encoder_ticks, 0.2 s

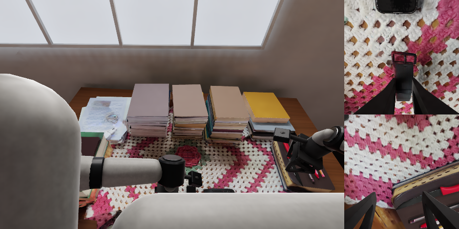R joints -61 82 -90 -108 30 27 -30, 342 -338 151, 9 15 -98, 87 -50 0, 57. L joints -30 39 -85 -120 -24 77 -46, 294 77 48, -1 7 -100, -100 3 1, 19. Torso joints 720. Base. Camera 61 61 672, 69 0 -72, 0 -100 0
1348,2978,1027,816,2386,2352,1709,57,1703,2488,1082,682,1773,2922,1526,19,720,0,0,2048

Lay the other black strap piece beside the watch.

1348,2978,1027,816,2386,2352,1709,59,1717,2488,1083,698,1770,2911,1533,0,720,0,0,2048
